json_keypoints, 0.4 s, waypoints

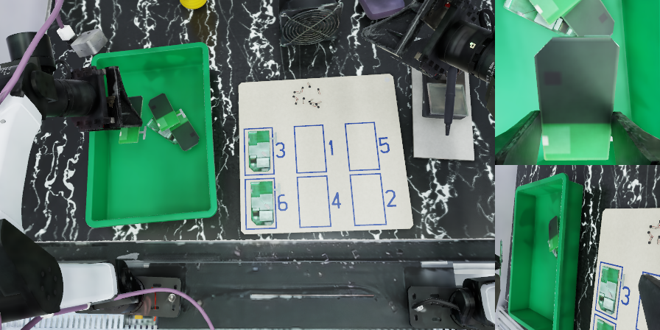R 383 -137 266, 68 63 -37, 15 -61 -78, 88. L 303 300 150, 39 -37 -84, -7 -93 37, 43. Camera 3 11 850, 29 9 -95, 4 -100 -8
{"right": {"points": [300.9, -212.7, 310.5, 374.7, -103.7, 308.0, 390.5, -170.0, 224.2]}, "left": {"points": [256.7, 344.7, 251.1, 301.0, 271.2, 161.6, 305.5, 329.6, 138.1]}}

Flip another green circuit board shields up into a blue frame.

{"right": {"points": [294.9, -205.1, 285.4, 357.0, -89.6, 297.1, 374.0, -139.8, 202.9]}, "left": {"points": [259.3, 305.8, 260.9, 301.6, 212.6, 193.4, 304.7, 250.8, 161.2]}}
